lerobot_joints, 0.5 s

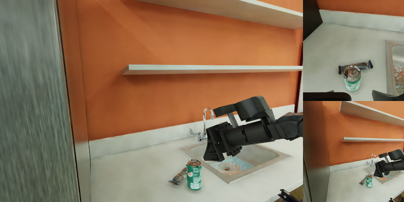R joints 15 43 30 -13 -1 1, 267 76 166, 85 25 -46, 27 -96 -2, 73. Camera -107 444 431, 92 -36 -13, -37 -93 -4
{"j1.pos": 15.2, "j2.pos": 43.5, "j3.pos": 29.6, "j4.pos": -13.1, "j5.pos": -0.9, "j6.pos": 0.6, "grip.pos": 99}

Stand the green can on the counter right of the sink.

{"j1.pos": 15.9, "j2.pos": 42.6, "j3.pos": 20.5, "j4.pos": -5.4, "j5.pos": -0.6, "j6.pos": 0.1, "grip.pos": 99}
